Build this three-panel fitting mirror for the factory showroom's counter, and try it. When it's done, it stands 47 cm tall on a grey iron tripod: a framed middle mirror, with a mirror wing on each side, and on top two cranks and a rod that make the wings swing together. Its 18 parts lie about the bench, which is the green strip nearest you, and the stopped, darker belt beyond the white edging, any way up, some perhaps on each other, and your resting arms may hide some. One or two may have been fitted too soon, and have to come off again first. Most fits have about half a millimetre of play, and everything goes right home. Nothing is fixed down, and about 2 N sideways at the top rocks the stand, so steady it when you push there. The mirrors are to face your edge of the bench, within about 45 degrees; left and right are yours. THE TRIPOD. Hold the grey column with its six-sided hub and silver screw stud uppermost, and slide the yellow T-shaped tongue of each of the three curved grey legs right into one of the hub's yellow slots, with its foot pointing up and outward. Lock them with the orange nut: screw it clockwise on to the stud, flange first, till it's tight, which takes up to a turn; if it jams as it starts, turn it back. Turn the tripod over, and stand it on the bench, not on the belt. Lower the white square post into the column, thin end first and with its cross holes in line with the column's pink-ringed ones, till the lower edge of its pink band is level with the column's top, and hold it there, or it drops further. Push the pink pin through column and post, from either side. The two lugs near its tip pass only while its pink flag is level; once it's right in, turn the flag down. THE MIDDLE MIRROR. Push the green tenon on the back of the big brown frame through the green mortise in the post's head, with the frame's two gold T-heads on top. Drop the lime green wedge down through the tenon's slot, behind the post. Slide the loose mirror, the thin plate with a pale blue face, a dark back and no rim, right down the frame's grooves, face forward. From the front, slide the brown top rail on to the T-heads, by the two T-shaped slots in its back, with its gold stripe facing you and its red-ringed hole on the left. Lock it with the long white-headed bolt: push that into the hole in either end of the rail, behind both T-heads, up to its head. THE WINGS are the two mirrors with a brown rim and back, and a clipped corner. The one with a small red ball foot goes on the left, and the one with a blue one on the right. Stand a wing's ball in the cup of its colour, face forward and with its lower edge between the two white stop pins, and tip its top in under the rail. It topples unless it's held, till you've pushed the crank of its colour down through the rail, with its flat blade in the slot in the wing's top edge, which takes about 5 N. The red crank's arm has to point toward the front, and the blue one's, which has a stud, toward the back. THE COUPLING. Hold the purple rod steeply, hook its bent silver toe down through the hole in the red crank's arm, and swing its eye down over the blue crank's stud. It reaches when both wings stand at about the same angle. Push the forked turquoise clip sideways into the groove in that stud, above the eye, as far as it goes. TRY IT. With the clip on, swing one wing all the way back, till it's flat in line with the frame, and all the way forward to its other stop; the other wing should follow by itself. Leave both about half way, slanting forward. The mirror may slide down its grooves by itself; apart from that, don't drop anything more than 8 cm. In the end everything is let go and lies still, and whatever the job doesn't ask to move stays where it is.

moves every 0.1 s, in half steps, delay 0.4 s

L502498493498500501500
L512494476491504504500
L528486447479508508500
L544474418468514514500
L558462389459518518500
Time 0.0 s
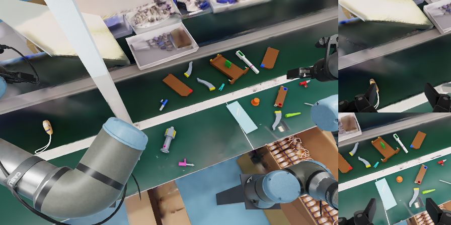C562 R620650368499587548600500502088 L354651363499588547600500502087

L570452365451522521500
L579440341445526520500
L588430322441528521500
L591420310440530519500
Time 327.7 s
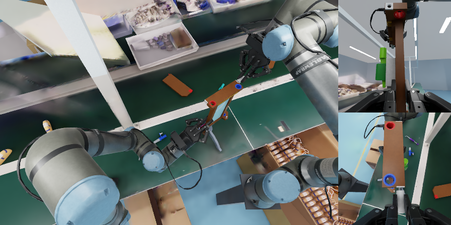C562 R565651366464590475441499581015 L541686342573458553559499419018

hold
hold
hold
hold
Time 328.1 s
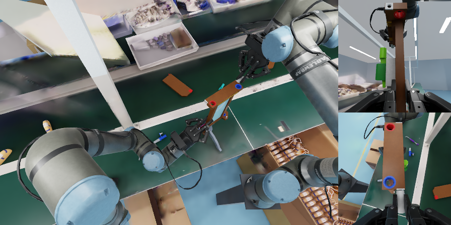C562 R564651365464590475441499581015 L541686342573458553559499419018

R497500500500500500514 L500500500500500500514
R499500498500500500514 L500500500500500500514
R500500500500500500514 L500500500500500500514
R500500500500500500506 L502500499500500500508
hold
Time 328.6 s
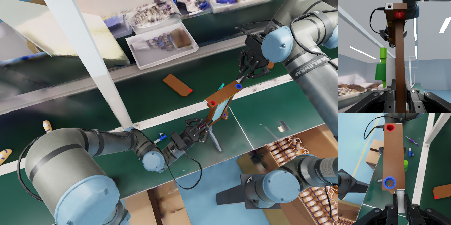C562 R564651365464590475441499581015 L541686342573458553559499419018

hold
hold
hold
hold
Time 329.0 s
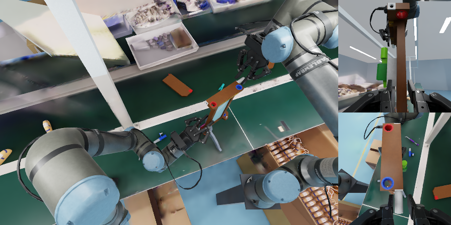C562 R564651365464590475441499581029 L541686342573458554559499419032

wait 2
R504494502 L495504496
R505490504 L491506494
R507488502 L486508491
R505490504 L487506492
R507490502 L487506492
R505490504 L490504493
R506492501 L491504494
R504494502 L491504494
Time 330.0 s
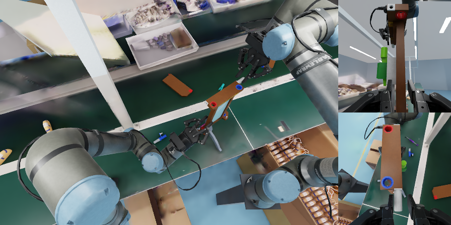C562 R564649365464590475441499581028 L539687340573458553559499419032

R504494502 L492502496
R504494502 L492502496
R504496502 L494502495
R506496501 L494502495
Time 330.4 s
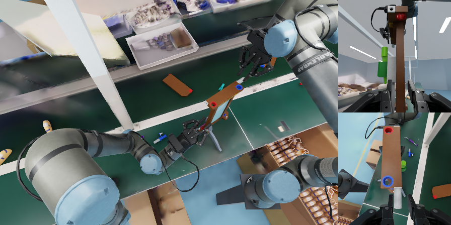C562 R565648366464590475441499581028 L538688339573458553559499419032

R504496502 L494502495
R504496502 L495502496
R503498500 L495502496
R503498500500500500540 L495502496500500500540
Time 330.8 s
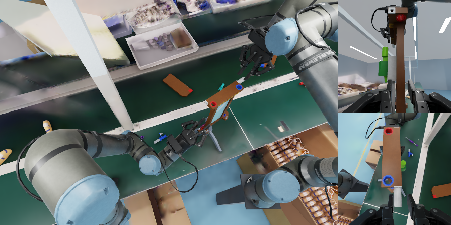C562 R565647366464590475441499581028 L537689339573458553559499419032

R503496500500500500540 L493502498500500500540
R504494502500500500540 L493502498500500500540
R503496500499500498540 L493500498500500500540
R503496500499500498532 L495502496500500500532
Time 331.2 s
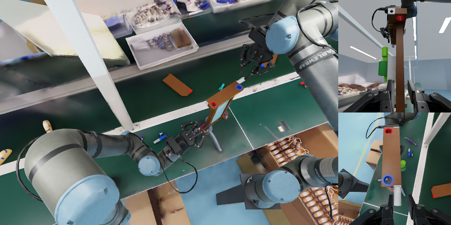C562 R565646366464590475441499581029 L536689338573458553559499419032

R503498500500500500520 L495502496500500500520
R504496502500500500507 L495502496500500500509
L496502498
hold
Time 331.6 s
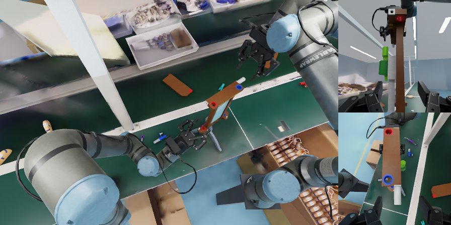C562 R566645366465590474441500581081 L535690338573458553559499419079

hold
hold
L501498494502502499500
L507492485504508499500
